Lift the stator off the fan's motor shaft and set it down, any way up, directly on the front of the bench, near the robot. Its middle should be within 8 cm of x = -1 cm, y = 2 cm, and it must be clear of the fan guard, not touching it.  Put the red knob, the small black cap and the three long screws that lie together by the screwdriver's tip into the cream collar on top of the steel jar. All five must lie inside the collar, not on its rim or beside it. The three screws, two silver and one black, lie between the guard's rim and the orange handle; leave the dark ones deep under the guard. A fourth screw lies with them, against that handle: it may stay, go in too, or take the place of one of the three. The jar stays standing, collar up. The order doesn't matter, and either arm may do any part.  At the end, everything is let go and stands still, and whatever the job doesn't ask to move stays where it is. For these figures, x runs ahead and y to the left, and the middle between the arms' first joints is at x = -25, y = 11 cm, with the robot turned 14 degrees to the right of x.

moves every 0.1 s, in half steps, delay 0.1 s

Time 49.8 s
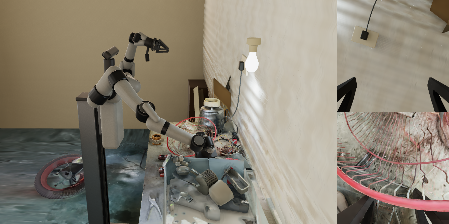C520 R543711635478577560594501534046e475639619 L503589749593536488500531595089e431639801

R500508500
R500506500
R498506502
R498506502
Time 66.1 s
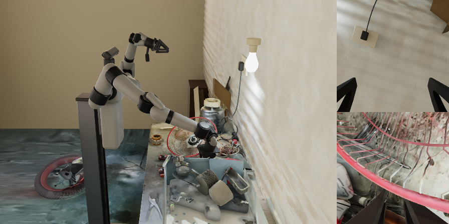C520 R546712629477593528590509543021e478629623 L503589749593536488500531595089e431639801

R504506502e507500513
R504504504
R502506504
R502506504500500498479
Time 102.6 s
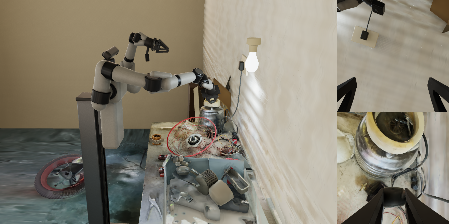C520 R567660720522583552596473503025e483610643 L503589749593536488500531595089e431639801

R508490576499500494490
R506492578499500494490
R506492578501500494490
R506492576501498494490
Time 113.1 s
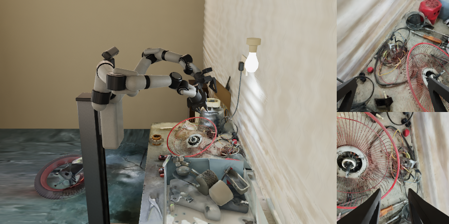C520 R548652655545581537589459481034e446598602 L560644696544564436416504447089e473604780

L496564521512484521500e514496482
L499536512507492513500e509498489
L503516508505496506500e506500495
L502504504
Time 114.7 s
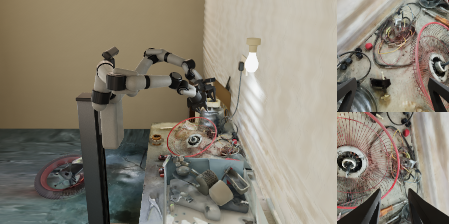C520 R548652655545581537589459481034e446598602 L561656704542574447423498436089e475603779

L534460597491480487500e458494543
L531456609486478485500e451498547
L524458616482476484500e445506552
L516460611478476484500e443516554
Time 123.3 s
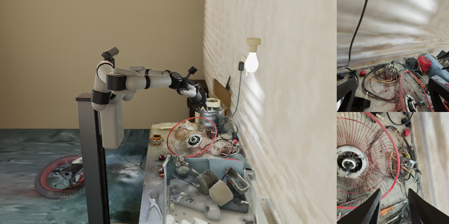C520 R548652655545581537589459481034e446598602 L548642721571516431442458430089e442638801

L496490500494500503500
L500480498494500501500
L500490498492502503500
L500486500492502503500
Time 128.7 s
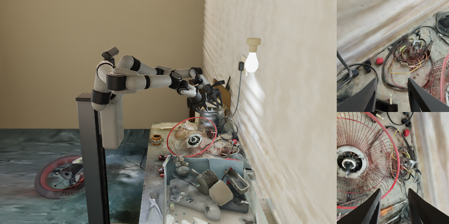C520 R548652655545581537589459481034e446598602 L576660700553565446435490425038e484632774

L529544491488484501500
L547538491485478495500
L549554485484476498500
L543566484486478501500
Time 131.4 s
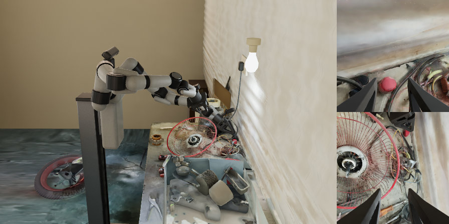C520 R548652655545581537589459481034e446598602 L597699692570553452461472412038e489656751

hold
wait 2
L502512496
L503526494
L501532490
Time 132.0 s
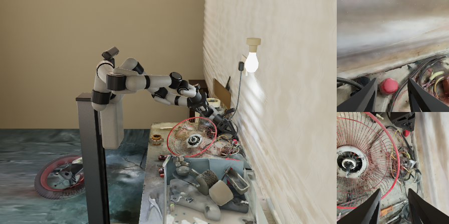C520 R548652655545581537589459481034e446598602 L597699692571552453462472412038e489656751

L501530490
L501522492
L502518496
L502516498
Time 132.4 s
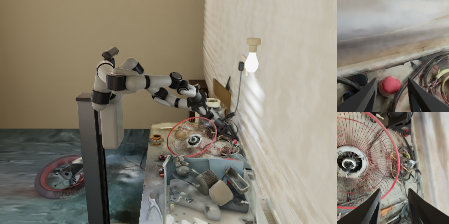C520 R548652655545581537589459481034e446598602 L598705690571553453462472412038e489657747

L500516498
L500514496
L500512498
L500510498
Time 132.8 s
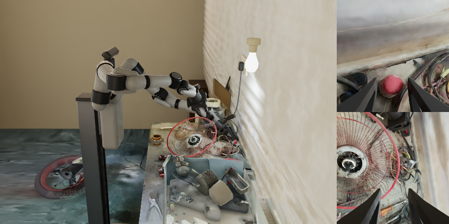C520 R548652655545581537589459481034e446598602 L598708690571553453462472412038e489658746

L500508498
L500506500498500500480
L500502500498500500480
L500502502500500500490
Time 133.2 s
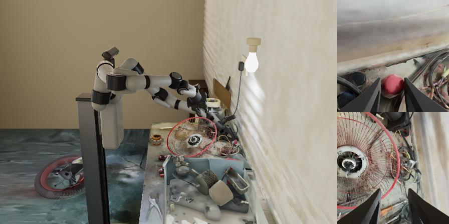C520 R548652655545581537589459481034e446598602 L598709689571552452461472412028e489658745

L500502500500500500491
L498502500500500500491
L498502500500500500491
L498498500
L498496500
L500488500
L500480500
L500474502
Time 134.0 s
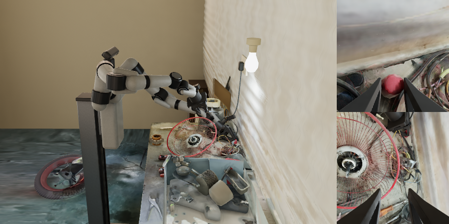C520 R548652655545581537589459481034e446598602 L598708689571551451461471413027e489658745

L500470502
L497462508
L495452511
L495456511
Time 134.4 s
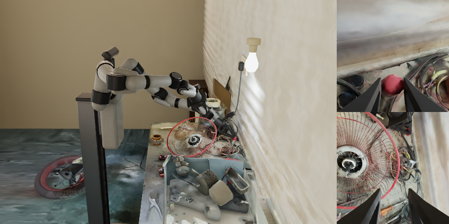C520 R548652655545581537589459481034e446598602 L597704689570552451462470413027e489658748

L497466508e495504513
L496484504e496506504
L500492504
hold
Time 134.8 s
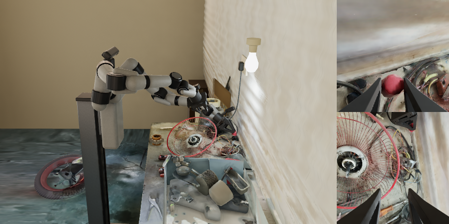C520 R548652655545581537589459481034e446598602 L597697691571551451461470413027e488658751

hold
hold
L500496500
hold
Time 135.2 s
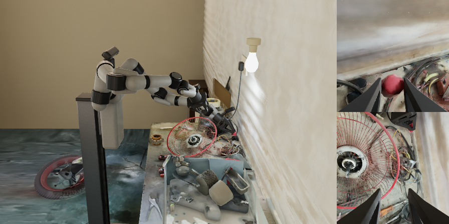C520 R548652655545581537589459481034e446598602 L597697691571551451461471413027e488658751

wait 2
L498482502502502502490
L496464502504504502490
L497424506504506502490
L495394509504510504490
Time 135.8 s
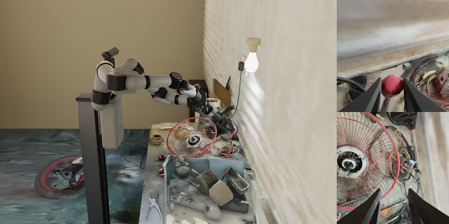C520 R548652655545581537589459481034e446598602 L595694691568554451460472413027e488656753

L491392527504510502490
L491400547504508500490
L477426573506510503490
L469436586507512505490
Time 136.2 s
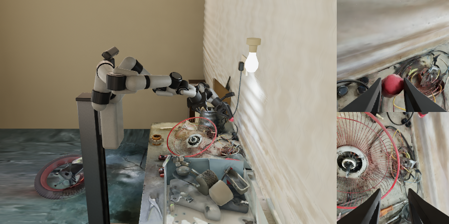C520 R548652655545581537589459481034e446598602 L592676694564557448454473415027e489648758

L470450583504510504490e478478561
L475458573502506502490e477484551
L472472561500508504490
L466488560503510508490
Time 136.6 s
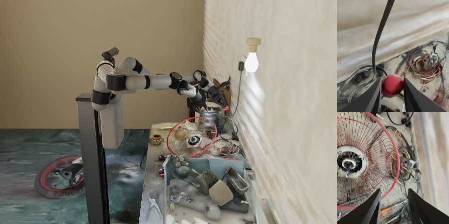C520 R548652655545581537589459481034e446598602 L586665711558561446449476417027e485642772

L471480569502506504490
L473472567500506502490
L471478567502508504490
L469482568502508504490
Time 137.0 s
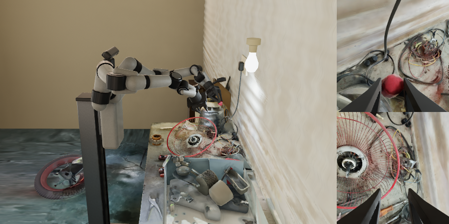C520 R548652655545581537589459481034e446598602 L579661724552565444445476420027e479636781

L471478567502506504490
L473482569502506504490
L474488563502506504490
L478490557502506502490
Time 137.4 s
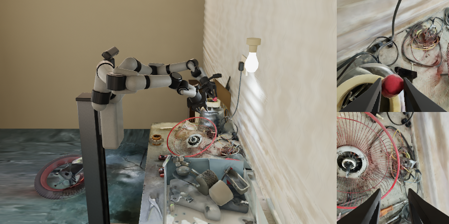C520 R548652655545581537589459481034e446598602 L573659736547568443442476423027e473630788

L484492540
L496506519
L502518502498502500490
L504524496
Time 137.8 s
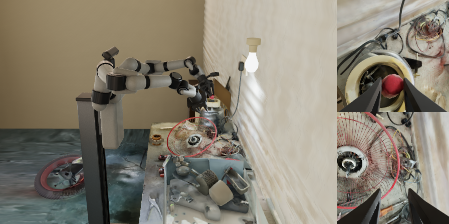C520 R548652655545581537589459481034e446598602 L570659744546569444441477423027e469627792

L503520494
L501518494
L502518496
L504516496
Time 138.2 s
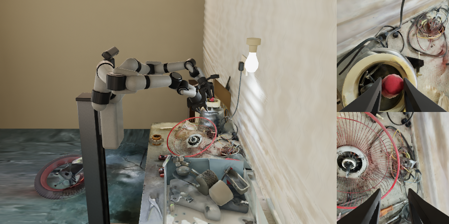C520 R548652655545581537589459481034e446598602 L570662744545569444440477423027e469628792

L504516496
L504514496
L502510498
L502506498
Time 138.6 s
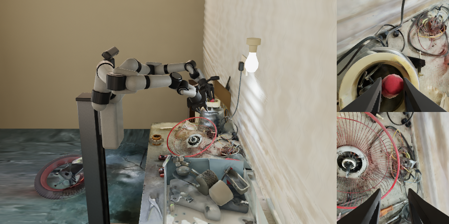C520 R548652655545581537589459481034e446598602 L571665743545569444440477423027e469630791

L502504500498502500514
L502502500500502500510
L502502498498500500506
hold
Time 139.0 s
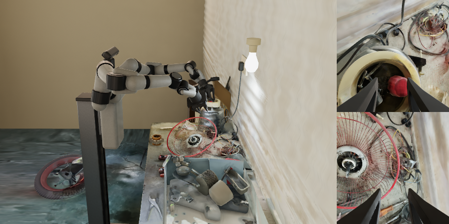C520 R548652655545581537589459481034e446598602 L570666743545570444440477424036e469630791

hold
hold
hold
hold
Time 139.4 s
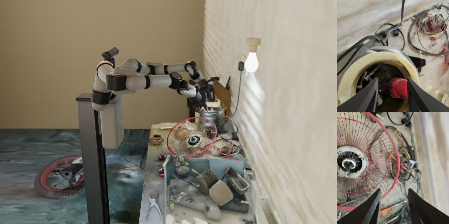C520 R548652655545581537589459481034e446598602 L571666743545569443440476424036e469630791

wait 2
L500488500
L500476500
L497458506
L493442513
L484424516
L474416519
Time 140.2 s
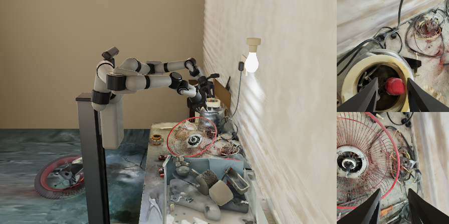C520 R548652655545581537589459481034e446598602 L570659744544569442440475424036e469627792

L477434508
L484458504
L490486499
L494494501
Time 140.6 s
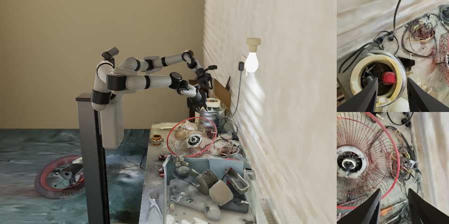C520 R548652655545581537589459481034e446598602 L567648746545568443440475424036e466621793

L496496498
L496496498
L496496498
L496498498
L498496500
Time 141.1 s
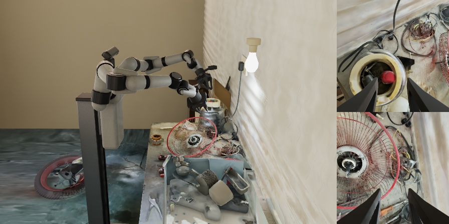C520 R548652655545581537589459481034e446598602 L566649746545569443440475424036e466621793

hold
hold
hold
hold
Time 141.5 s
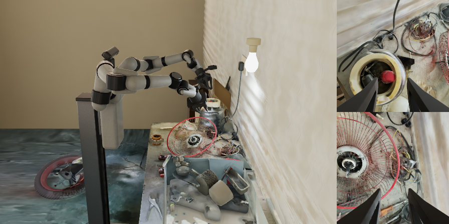C520 R548652655545581537589459481034e446598602 L566648746545569443440476424036e466621793

hold
hold
hold
hold
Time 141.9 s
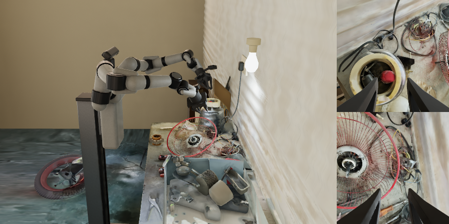C520 R548652655545581537589459481034e446598602 L566648746545569443440476424036e466621793

hold
hold
hold
hold
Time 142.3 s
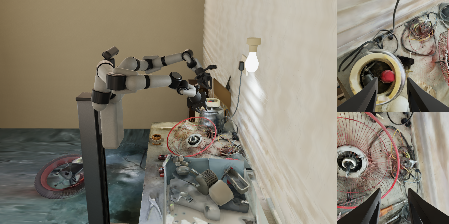C520 R548652655545581537589459481034e446598602 L566648746545569443440476424036e466621793

done
